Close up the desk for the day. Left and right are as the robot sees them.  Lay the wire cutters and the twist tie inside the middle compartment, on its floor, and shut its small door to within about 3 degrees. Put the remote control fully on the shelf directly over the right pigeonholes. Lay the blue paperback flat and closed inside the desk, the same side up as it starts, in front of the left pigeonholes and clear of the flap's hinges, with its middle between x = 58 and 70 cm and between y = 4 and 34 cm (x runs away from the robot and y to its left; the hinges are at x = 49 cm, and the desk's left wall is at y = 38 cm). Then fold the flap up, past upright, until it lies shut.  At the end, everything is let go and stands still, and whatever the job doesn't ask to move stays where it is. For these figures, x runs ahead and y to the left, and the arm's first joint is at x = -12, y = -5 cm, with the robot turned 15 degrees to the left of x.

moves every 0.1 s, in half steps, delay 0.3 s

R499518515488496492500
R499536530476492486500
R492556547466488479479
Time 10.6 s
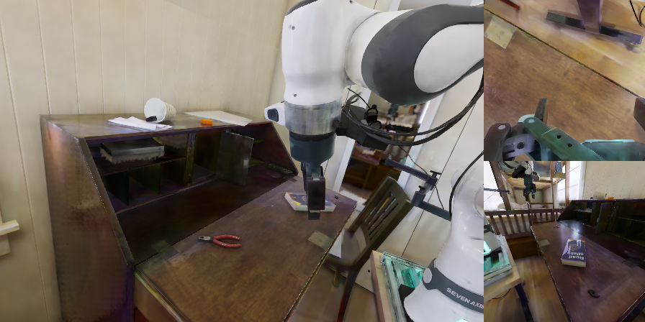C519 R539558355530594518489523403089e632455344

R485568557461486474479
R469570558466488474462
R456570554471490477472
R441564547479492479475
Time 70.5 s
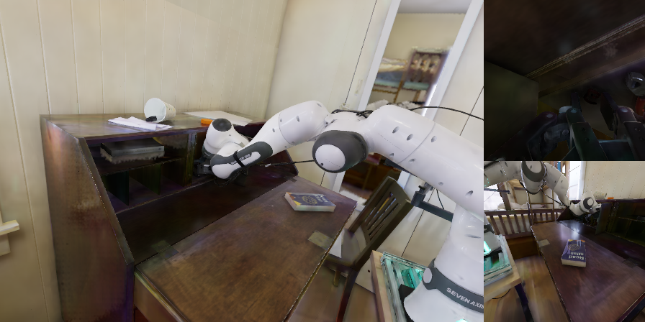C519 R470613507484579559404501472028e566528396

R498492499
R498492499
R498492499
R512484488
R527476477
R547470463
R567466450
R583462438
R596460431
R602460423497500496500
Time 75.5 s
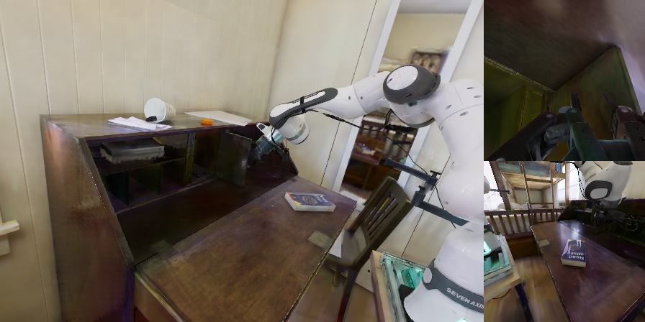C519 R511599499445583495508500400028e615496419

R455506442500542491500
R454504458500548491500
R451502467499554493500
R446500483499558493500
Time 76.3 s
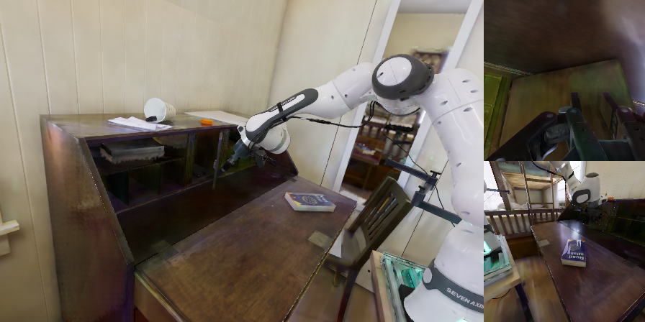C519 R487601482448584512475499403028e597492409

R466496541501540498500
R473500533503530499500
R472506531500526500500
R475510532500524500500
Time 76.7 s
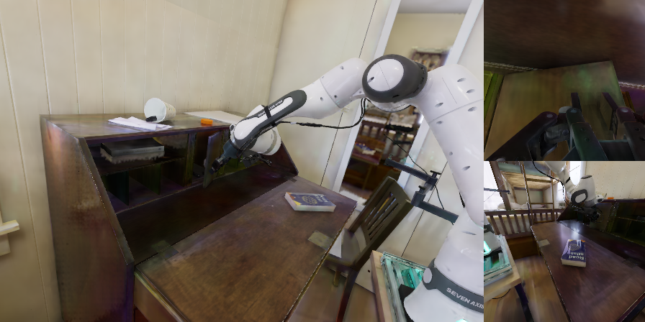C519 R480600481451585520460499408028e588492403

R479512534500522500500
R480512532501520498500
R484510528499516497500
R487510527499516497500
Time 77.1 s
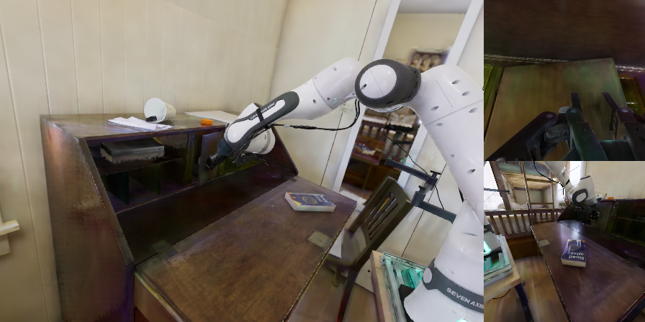C519 R475599483454585527450500414028e581494399

R488508525499516497500
R487508527499516497500
R489510523499514497500
R492510521499512497500
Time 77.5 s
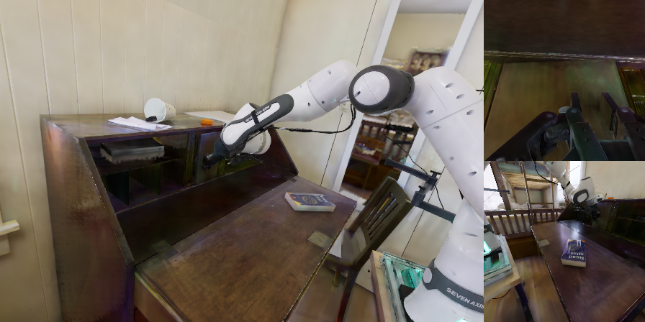C519 R472599485455584529445499416028e578497398

R498510519500510496500
R502510519500508496500
R503508517500508496500
R506508516500508496500
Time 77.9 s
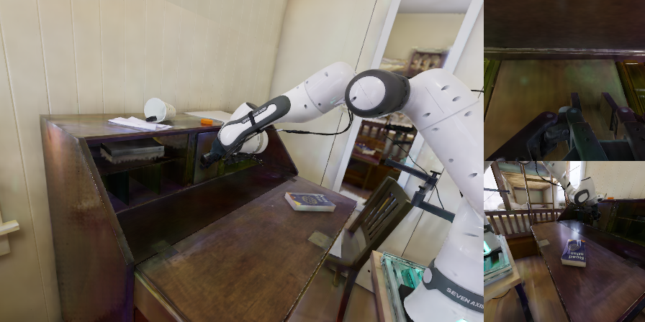C519 R470599486456584530443499418028e577499397

R503508512501506498500
R501506507
R500504504
hold
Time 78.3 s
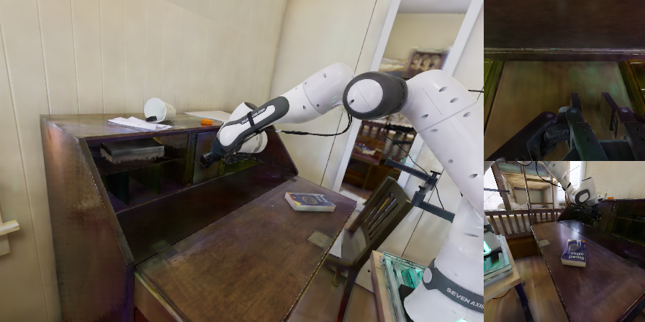C519 R470599488457585531441499419028e576500397

hold
R499496502
R499496502
R499496502
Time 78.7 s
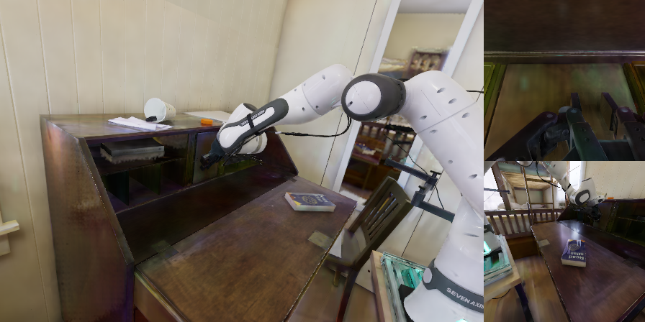C519 R470601488458585531440500420028e575501397

R499496502
R499496502
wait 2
R516492490
R533488478
R560484469497498496500
R587482458494496490500
R610482458486492484500
R625484458482488478500
R631486459477484473500
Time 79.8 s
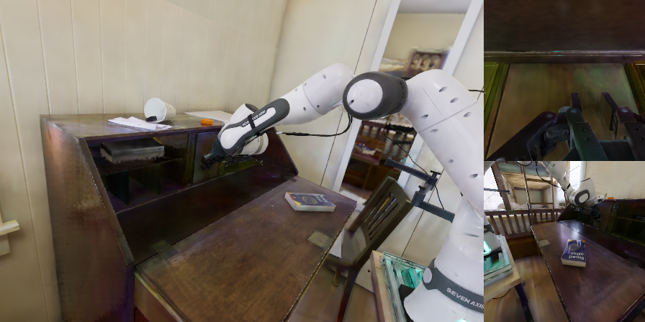C519 R472600488458585533439500421028e576499397

R632488458476484473500
R628488456476482475500
R625488454476482475500
R622488455479480479500
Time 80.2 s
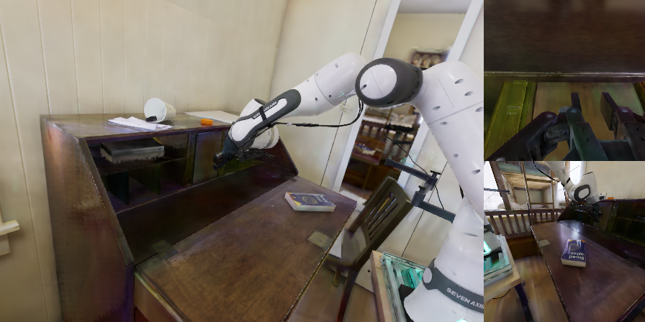C519 R486598489464589527441501419028e582491397

R619486456481480480500
R619486456482480482507
R619484456482480482507
R618484455483478485516
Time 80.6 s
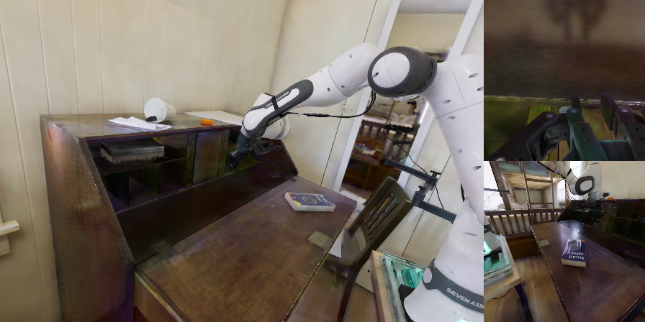C519 R502596489473595518446500416028e589485397

R616482454484478488511
R616482454487478489522
R614480453487478489514
R612480452488476492521
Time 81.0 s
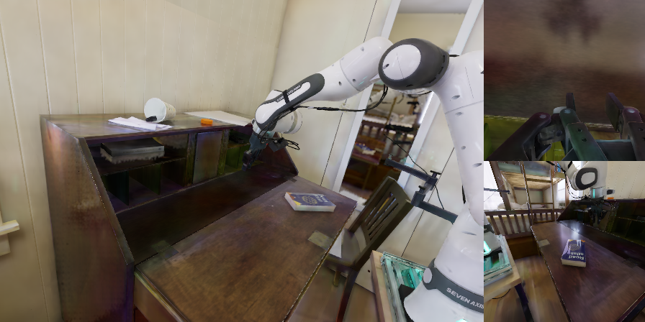C519 R517594490479597511451500413042e595480397

R612480452490476493513
R612482452491476496508
R610482451491476496500
R610484449490476497500
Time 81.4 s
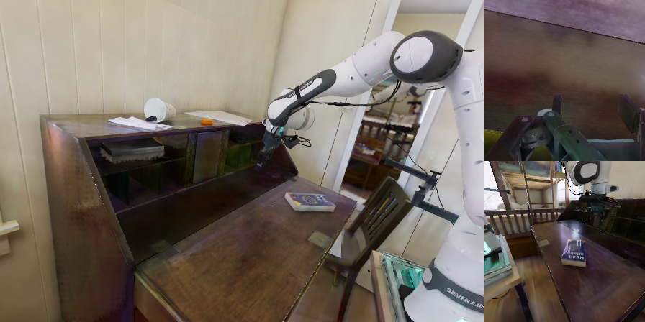C519 R530593490483598508457500410062e600476396

R607484450491474500500
R605486449492474503500
R603488448494474504500
R601490444493474505500
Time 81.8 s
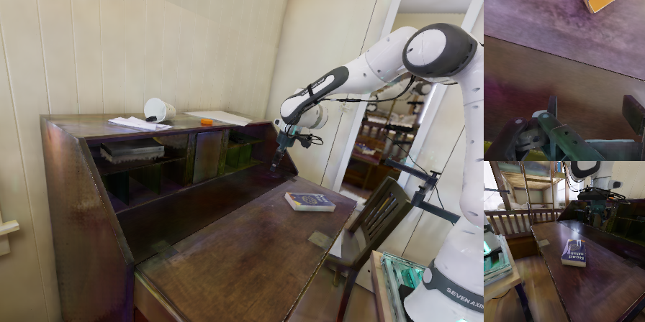C519 R547591491486599506467500406070e607472394

R599490444494474508500
R596494444495474511500
R596496444496472513500
R593502445496472513500
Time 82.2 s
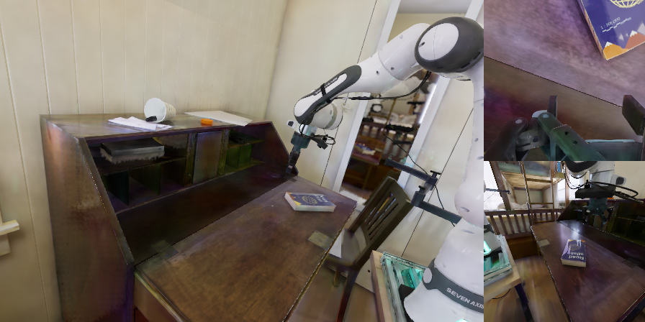C519 R563590491486599504477501403070e613468392

R592504445497472514500
R589510445497470514500
R585514444498470517500
R584520443498470519500
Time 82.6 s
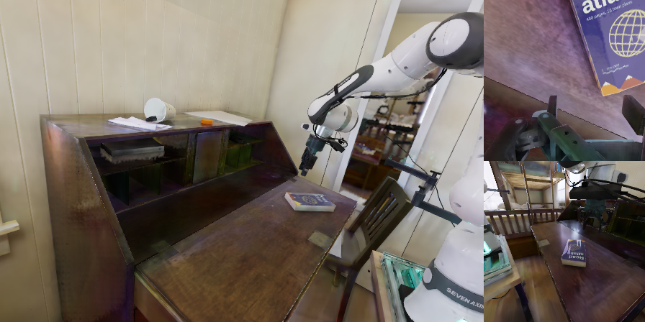C519 R578590489482598502489500401070e619466390

R576522444498470519500
R552516448497476514500
R541514449497478514500
R528512451495480515500
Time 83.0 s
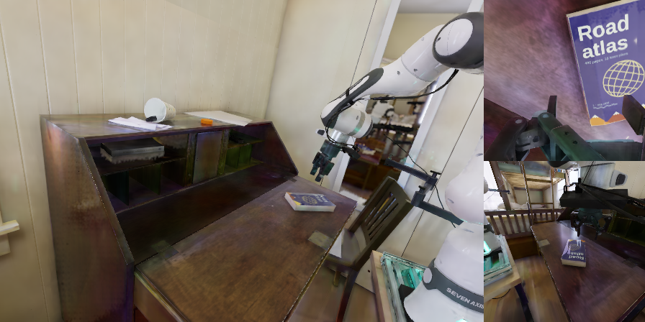C519 R593594487477597499502500400070e623465389

R524512451495482515500
R524512456496484513500
R513508460496488513500
R508508461497488512500
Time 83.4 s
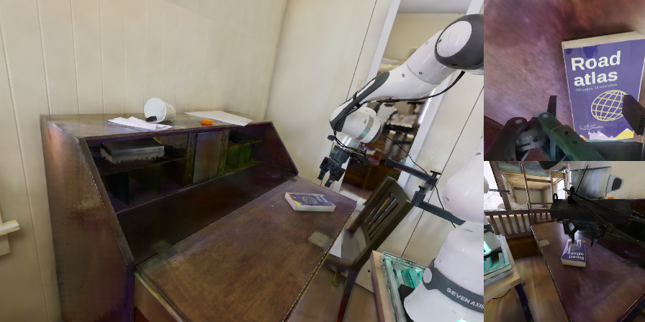C519 R601597484474597497512500401070e626465390

R504508464497490512500
R504508464497490512500
R504508464496490513500
R506508465494490513500
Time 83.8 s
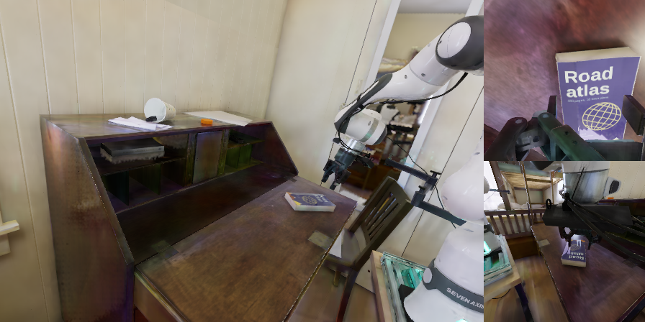C519 R606599483472596496517501401070e627465390

R506508465495492511500
R500504469497494512500
R493500470497494512500
R488498470497496510500
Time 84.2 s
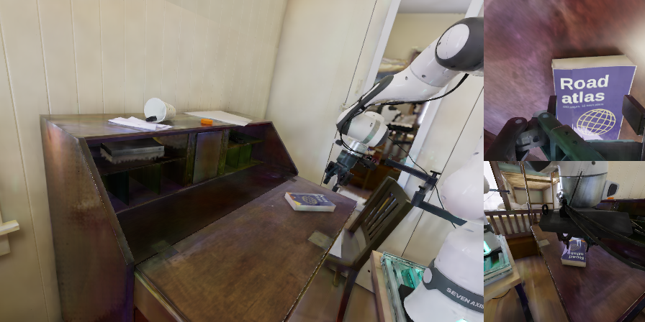C519 R608600482471596495520501402070e628465391

R487498472496496509500
R487498472496496509500
R487498472496496509500
R490496475498496508500
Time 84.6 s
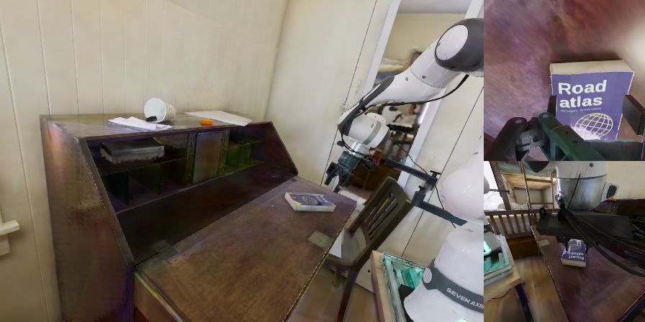C519 R609601482470595494521501402070e628466392

R494496481
R497494488
R497490492
R497490496
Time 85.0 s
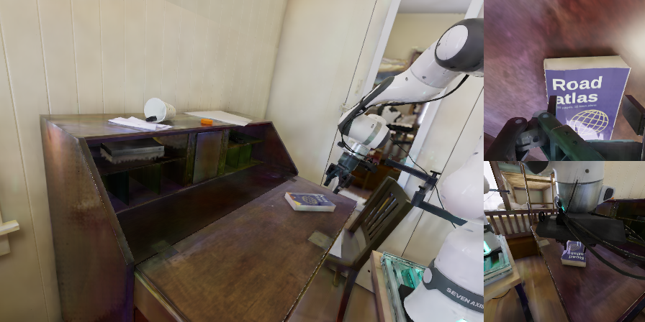C519 R608601480468594492522500403070e628466392

R498494499
R498498499
hold
hold
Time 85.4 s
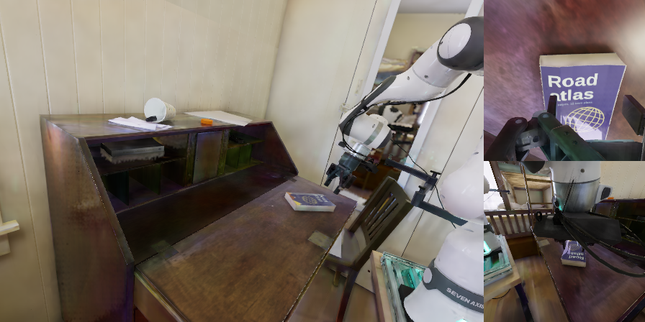C519 R608601478467594492523500403070e629465391

hold
hold
hold
hold
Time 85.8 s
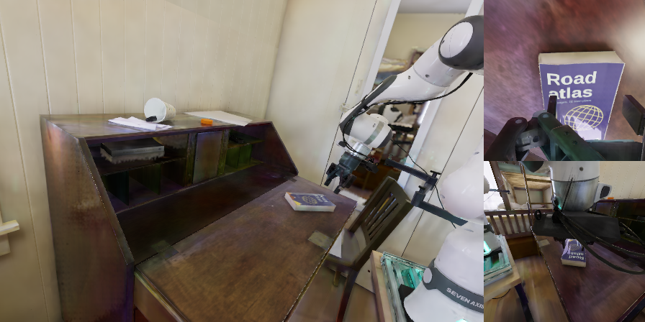C519 R608600478466594492523500403070e629465390

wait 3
R518516509
R536532513
R551552518500498500500
R559566524
R549578528
R532582529501496498500
R507578526
R489570522
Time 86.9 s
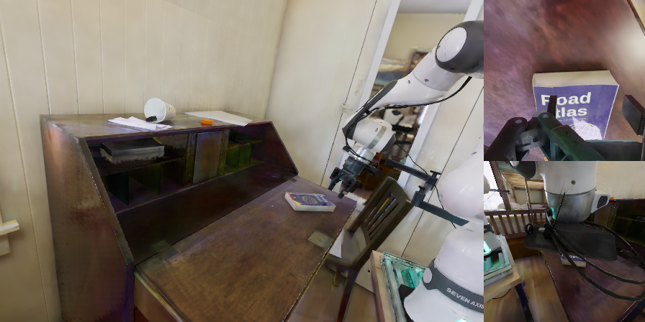C519 R614606477466594491523499403070e630467394

R465548516
R445528509505500498500
R427512500505504498500
R415504492504506495500
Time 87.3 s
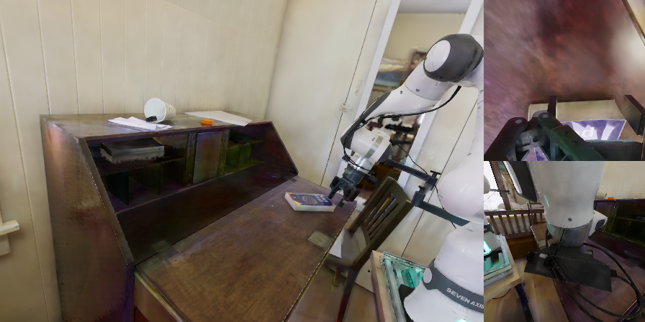C519 R616616478466593490524498403070e631471400

R408502479503510495500
R404500473502510496500
R405496471502512496500
R408492471502512496500
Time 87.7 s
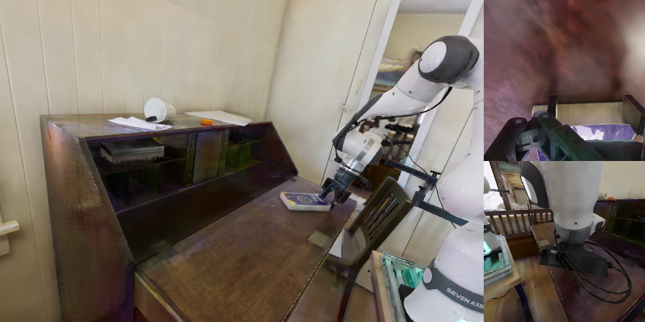C519 R606618478465593491523500403070e628472401

R409490471503512495500
R408490473503510495500
R408490475502508496500
R406490479502508496500
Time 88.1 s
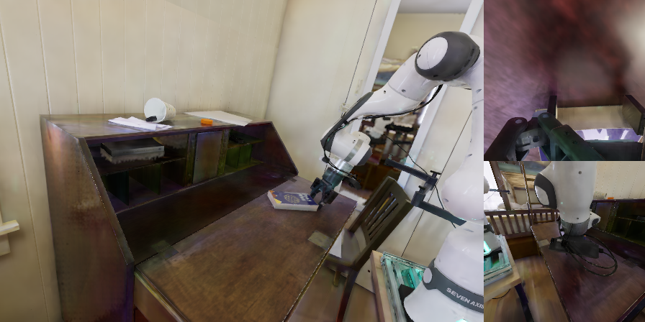C519 R593619475465593492520499402070e624472400

R407490481502508496500
R408492484502506496500
R404492487
R402492490502502496500
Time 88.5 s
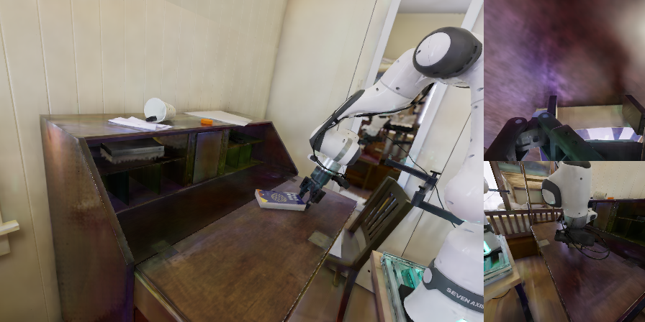C519 R577618470465593493517499401070e619471398

R399492497504500497500
R399494502504496497500
R397500506504494497500
R398504508502492496500
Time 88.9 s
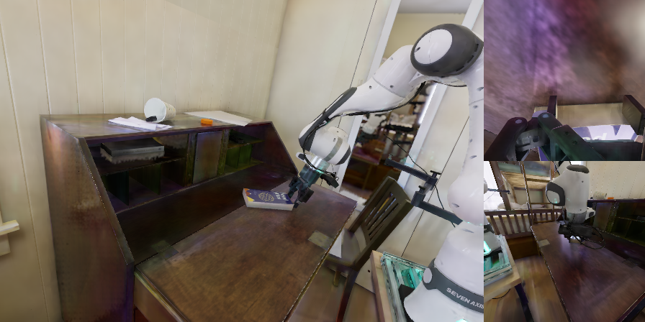C519 R563617467465593493517499401070e614472397

R400510509503488495500
R398512508503486495500
R395512506500484496500
R394512504500482496500
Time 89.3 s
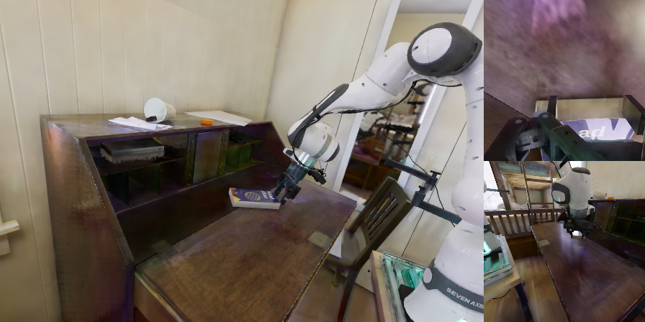C519 R549615465465593493520500402070e609473396

R393512501498480495500
R394512499498478495500
R395512496498478495500
R396514494498478495500
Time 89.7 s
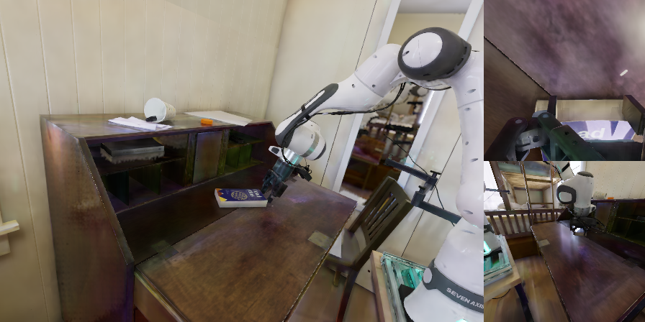C519 R537615465465593491527501404070e605475397

R397514492498476495500
R396514489500476496500
R398514486500476496500
R398516481500478496500
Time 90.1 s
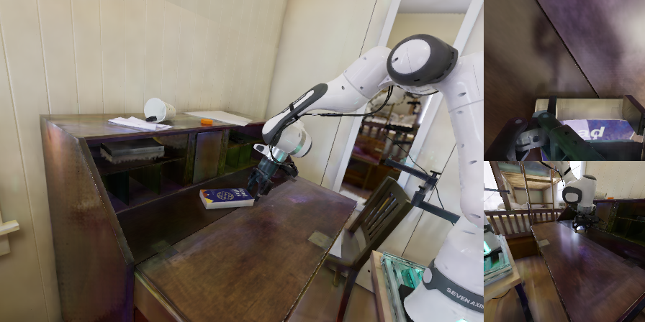C519 R522614463467593487538501407070e599479399

R400518476498478495500
R401518474499480493500
R403518471501480494500
R409516471501484494500
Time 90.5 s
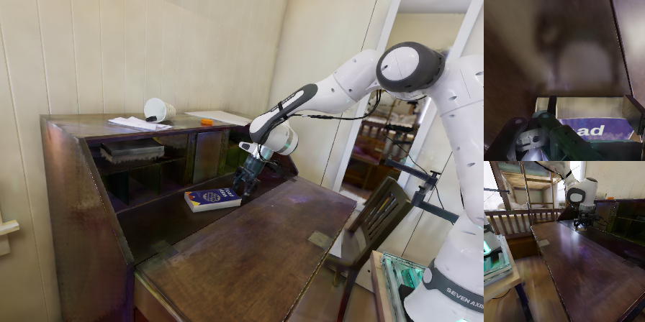C519 R506614459468593483550501414070e593485400

R430516479501488494500
R443518481501492494500
R452518483501494494500
R457518483501494494500
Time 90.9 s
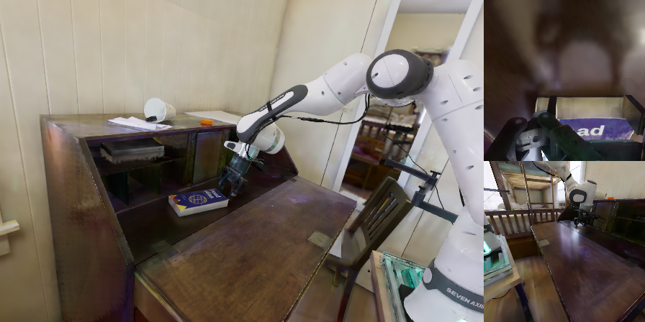C519 R495614454469593480558501418070e588489400

R460516483502494492500
R465516485502496492500
R470516488502498492500
R475516488502498492500
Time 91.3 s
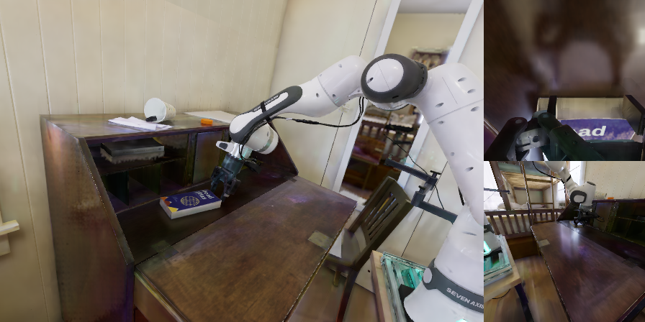C519 R487614451470593479561501421070e585492400

R477516489502498492500
R477516489502498492500
R477516489502498492500
R482516491501498494500
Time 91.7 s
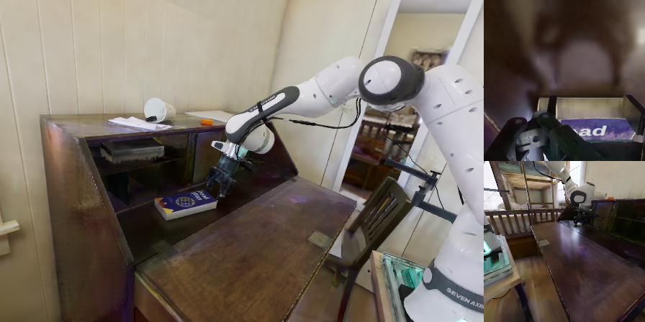C519 R484614449470593478562501421070e583493400

R486516493501498494500
R490516497502498492500
R492516498502500492500
R492516498502500492500
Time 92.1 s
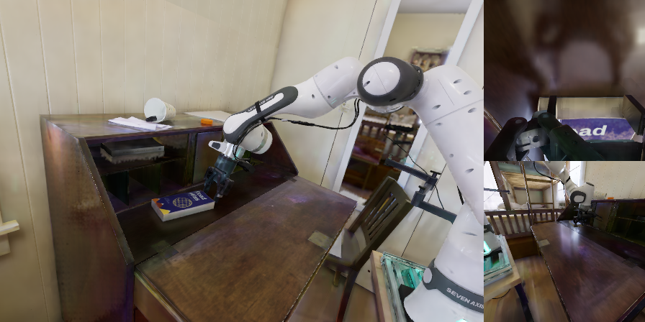C519 R481614447471593478562501422070e582494399

R492516498502500492500
R492516498503500495500
R496512500
R499508502
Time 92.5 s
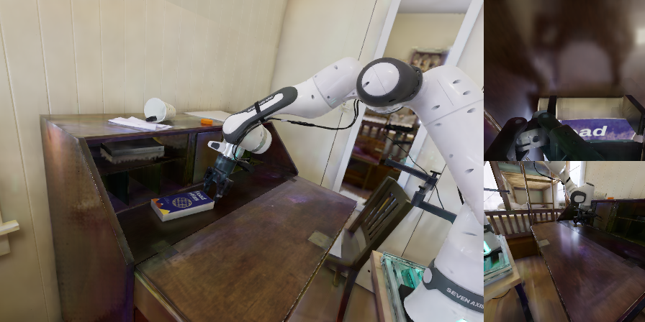C519 R481614447471593478562501422070e582494399

R501502503
R503498504
R503496504
R503496504
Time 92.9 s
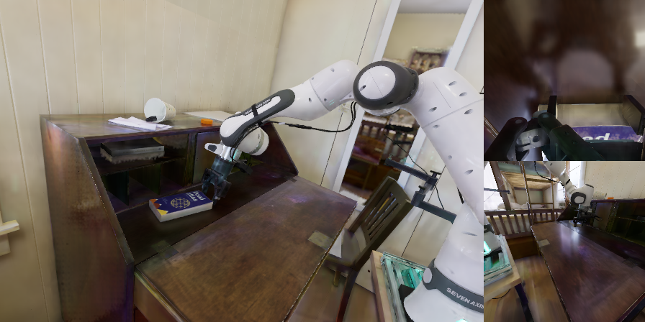C519 R480616446473594478563500422070e581496399

R504498502
R504498500
R504498500
R503498499
R503498499
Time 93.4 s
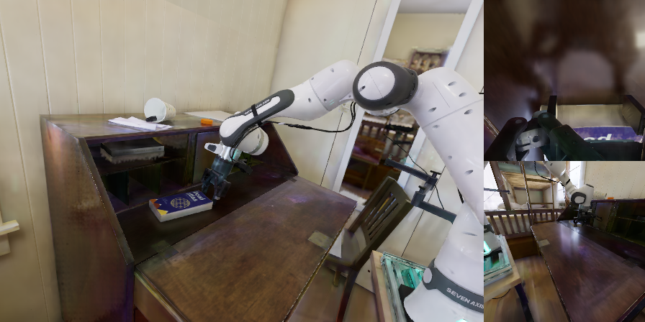C519 R480616447473594479562500422070e580496399

R503498499
R514482507
R523466516
R525438512
R527414504501498498500
R532416471510500494500
R539426443519502489500
R545452413528504485500
R547470398535504484500
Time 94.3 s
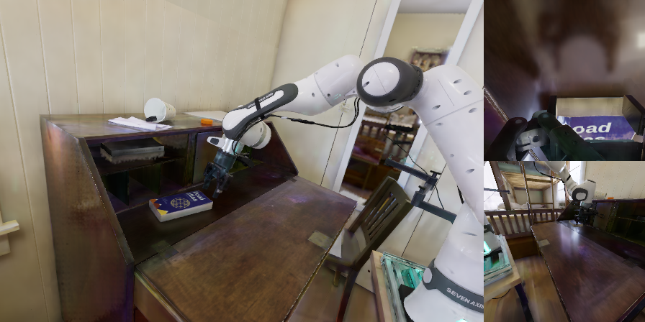C519 R481611450473594480562501422070e582494399

R550480393539506484500
R554484395540506486500
R555484400539506488500
R556482403537506489500
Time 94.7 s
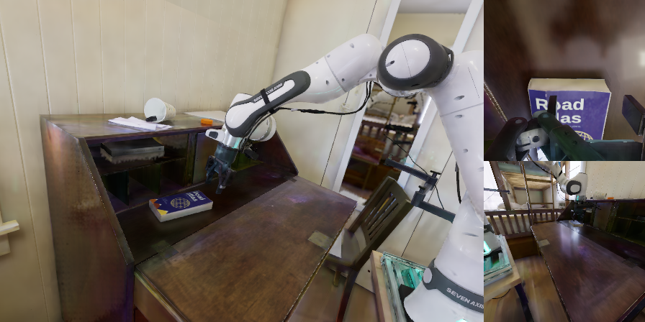C519 R484602441481598493562506422070e584482388

R555480406535506492500
R551480405532506493500
R549482404531506495500
R547484403529506496500
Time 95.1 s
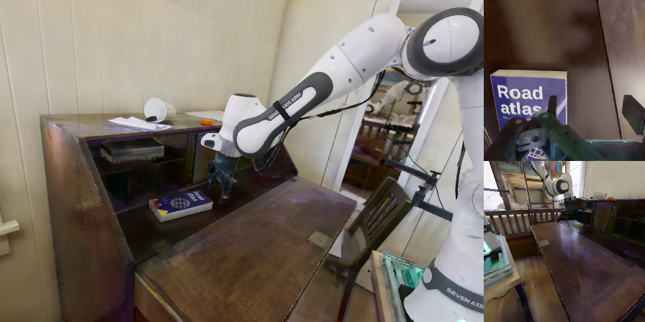C519 R489601428489599511561515422070e585474375

R546486402526506497500
R546486405526506497500
R550486406525506494500
R550484406525504494500
